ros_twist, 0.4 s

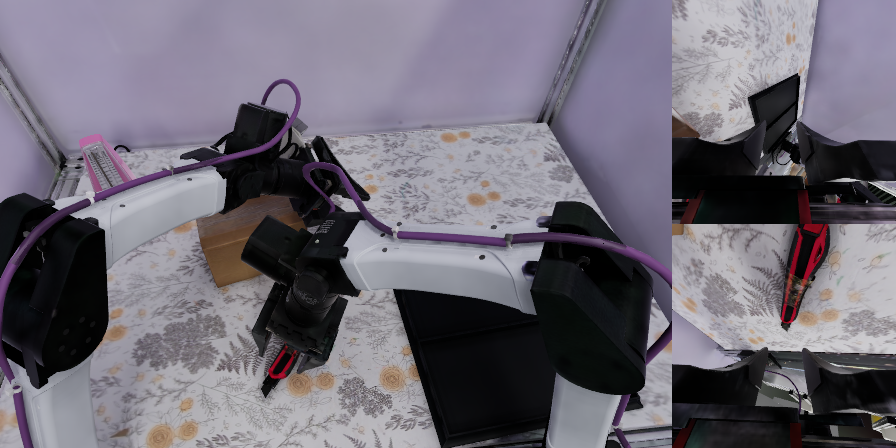R 177 54 90, 10 26 -96, -39 -88 -28, 56. L 387 -65 170, 31 -78 -54, 2 -56 83, 48. Camera -105 -3 718, 63 -5 -77, -9 -100 -1

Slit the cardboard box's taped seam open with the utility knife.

right_twist: {linear: {x: 0.075, y: 0.020, z: -0.014}, angular: {x: -0.30, y: 0.15, z: -0.31}}
right_gripper: {position: 0.056}
left_twist: {linear: {x: 0.055, y: 0.129, z: 0.029}, angular: {x: 0.03, y: 0.19, z: -0.03}}
left_gripper: {position: 0.048}
